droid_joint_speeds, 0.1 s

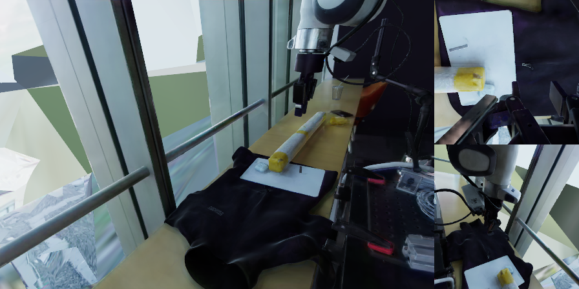R joints 2 0 -13 -137 7 141 -15, 504 -81 325, 8 6 -99, 1 100 6, 39. Camera 339 569 519, 55 -73 -41, -82 -57 -9

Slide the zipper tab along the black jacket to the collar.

[0.04, 0.35, 0.07, 0.14, 0.05, 0.16, 0.03, 0.55]
